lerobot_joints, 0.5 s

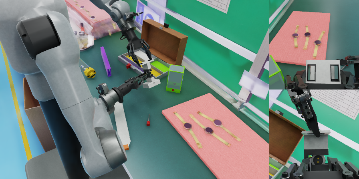R joints -57 49 -45 104 -6 -3 69, 414 -72 157, 97 18 14, 8 -84 54, 35. L joints -36 -46 94 -104 -70 5 22, 422 -39 199, 7 -81 -59, -100 -9 1, 70. Camera -64 -776 793, 38 65 -66, 87 -50 0
{"right_j1.pos": -57.1, "right_j2.pos": 48.9, "right_j3.pos": -45.0, "right_j4.pos": 103.7, "right_j5.pos": -5.6, "right_j6.pos": -2.7, "right_j7.pos": 69.1, "right_grip.pos": 39, "left_j1.pos": -36.2, "left_j2.pos": -45.8, "left_j3.pos": 94.0, "left_j4.pos": -104.0, "left_j5.pos": -69.7, "left_j6.pos": 5.3, "left_j7.pos": 21.7, "left_grip.pos": 78}

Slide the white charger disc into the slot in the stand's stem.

{"right_j1.pos": -61.5, "right_j2.pos": 44.1, "right_j3.pos": -47.2, "right_j4.pos": 107.7, "right_j5.pos": -8.4, "right_j6.pos": -2.6, "right_j7.pos": 72.6, "right_grip.pos": 38, "left_j1.pos": -36.2, "left_j2.pos": -45.8, "left_j3.pos": 94.0, "left_j4.pos": -104.0, "left_j5.pos": -69.7, "left_j6.pos": 5.3, "left_j7.pos": 21.7, "left_grip.pos": 61}
